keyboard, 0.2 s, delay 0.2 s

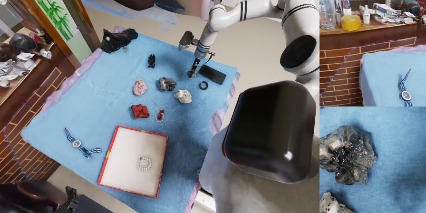R 180 677 497, -8 100 -2, 42 5 91, 35. L -300 524 -84, -61 57 54, 66 -1 75, 64. Camera 756, 0 92 40, 100 0 0

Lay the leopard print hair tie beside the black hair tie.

R> d1 f14 x7
